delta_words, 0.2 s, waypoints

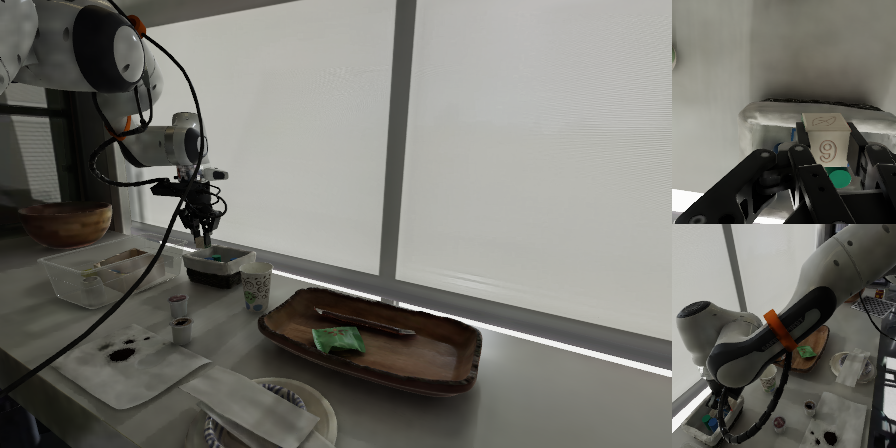R -377 288 971, 5 100 4, -94 3 33, 30. Camera 445, 1 23 97, 100 -4 0

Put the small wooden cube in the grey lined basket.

R right 23 down 13 away 44 cw 4 tipleft 2 close 30
